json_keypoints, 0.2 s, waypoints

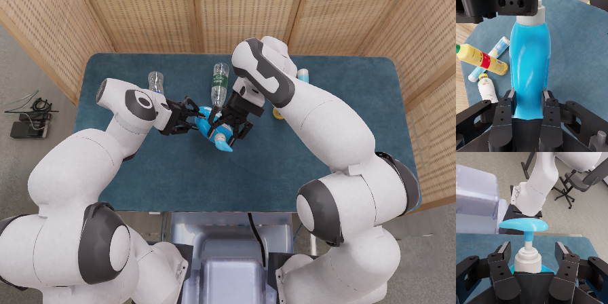R 390 76 274, -72 42 -56, 17 88 44, 58. L 463 158 228, 11 -71 -70, -72 42 -54, 30. Camera 57 32 1156, 31 2 -95, 9 -100 1
{"right": {"points": [476.4, 25.4, 340.8, 383.5, 41.1, 256.8, 396.8, 110.0, 291.4]}, "left": {"points": [450.2, 242.8, 311.2, 445.1, 168.4, 213.8, 481.6, 147.1, 241.2]}}

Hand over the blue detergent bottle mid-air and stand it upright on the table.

{"right": {"points": [480.0, 20.9, 336.1, 387.1, 37.7, 252.3, 401.5, 106.5, 286.7]}, "left": {"points": [448.5, 242.8, 315.2, 455.0, 161.0, 227.0, 469.4, 152.7, 238.1]}}
